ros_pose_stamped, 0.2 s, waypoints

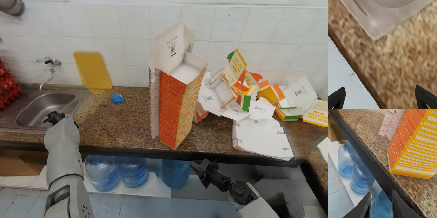R 528 -79 117, 69 65 -31, 72 -62 31, 27. L 733 605 87, 39 45 -80, 75 -66 0, 89. Base. Camera 156 60 780, 75 0 -67, 0 -100 1
right_pose: {position: {x: 0.5281, y: -0.0786, z: 0.1168}, orientation: {x: -0.694, y: -0.416, z: -0.574, w: 0.124}}
right_gripper: {position: 0.0266}
left_pose: {position: {x: 0.7335, y: 0.6052, z: 0.0868}, orientation: {x: -0.863, y: -0.394, z: -0.288, w: 0.131}}
left_gripper: {position: 0.0891}
base: {forward: 0.0000, left: 0.0000, turn_left: 0.000}

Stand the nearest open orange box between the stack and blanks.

right_pose: {position: {x: 0.5282, y: -0.0788, z: 0.1169}, orientation: {x: -0.694, y: -0.415, z: -0.575, w: 0.123}}
right_gripper: {position: 0.0258}
left_pose: {position: {x: 0.7335, y: 0.6052, z: 0.0868}, orientation: {x: -0.864, y: -0.393, z: -0.287, w: 0.131}}
base: {forward: 0.0100, left: 0.0014, turn_left: -0.009}
